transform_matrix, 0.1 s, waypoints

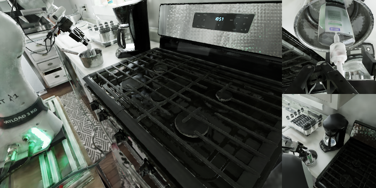R 377 406 143, 51 -27 -82, 50 86 3, 60. Camera 128 -504 367, 43 67 -60, 78 -61 -12
matrix: -0.699 0.503 0.509 0.377 0.424 0.864 -0.271 0.406 -0.576 0.026 -0.817 0.143; gripper: 0.060

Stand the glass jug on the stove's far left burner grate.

matrix: -0.701 0.513 0.495 0.348 0.422 0.858 -0.292 0.415 -0.575 0.004 -0.818 0.198
